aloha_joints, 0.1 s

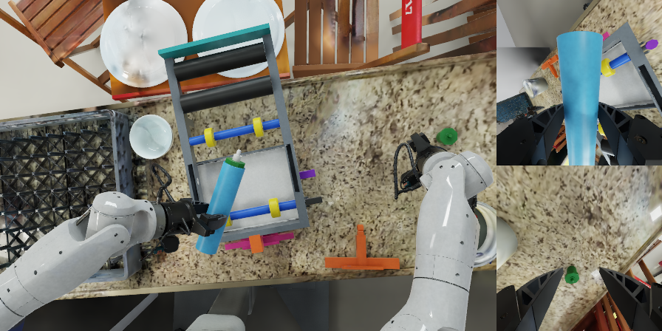R joints -139 46 93 -61 15 -39 38, 509 -530 133, 23 -10 -97, 80 59 13, 60. L joints 128 59 -134 -108 3 -43 -10, 364 -32 243, -1 -60 -80, 35 74 -57, 52. Camera 476 -204 1101, 0 12 -99, 1 -99 -12
[2.240, 1.022, -2.346, -1.878, 0.045, -0.756, -0.173, 0.58, -2.417, 0.811, 1.629, -1.070, 0.263, -0.687, 0.664, 0.67]

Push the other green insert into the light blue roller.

[2.159, 1.100, -2.239, -1.875, -0.371, -0.692, -0.334, 0.12, -2.534, 0.817, 1.613, -1.024, 0.006, -0.576, 0.455, 0.68]
